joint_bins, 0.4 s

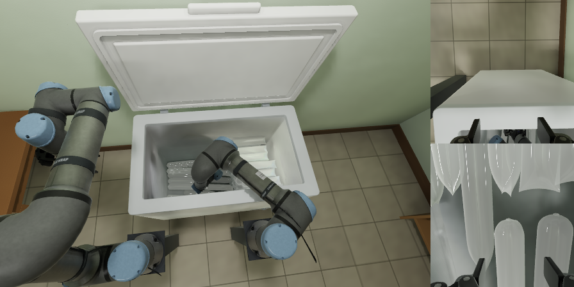R joints -51 -193 -76 -17 99 -44, 403 -49 103, -30 -6 -95, 94 -15 -29, 64. L joints 93 -79 95 74 90 92, 351 409 910, 0 0 -100, 100 0 0, 64. Camera 78 1 1688, 38 -9 -92, -11 -99 5

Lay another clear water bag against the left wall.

122 123 133 129 157 121 186 128 128 128 128 128 128 186
